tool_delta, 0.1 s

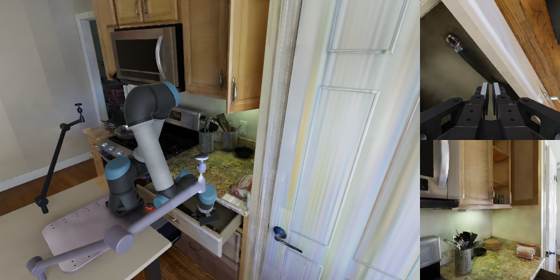R -38 806 843, -10 88 46, -95 6 -32, 6. Camera 790, 0 40 92, 100 0 0

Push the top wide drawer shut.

R543526469509484531494
